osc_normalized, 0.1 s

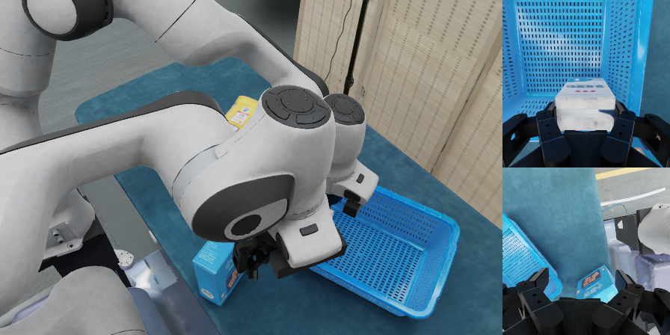R 273 -259 331, 0 -1 -100, -98 21 -1, 85. L 466 -150 142, 0 0 -100, -91 -42 1, 60. Camera 60 -496 947, 35 53 -77, 83 -55 0

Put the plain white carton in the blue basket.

[0.000, 0.000, 0.000, 0.000, 0.000, 0.000, -1.00, 0.002, 0.000, -0.056, 0.000, 0.000, 0.000, 0.53]
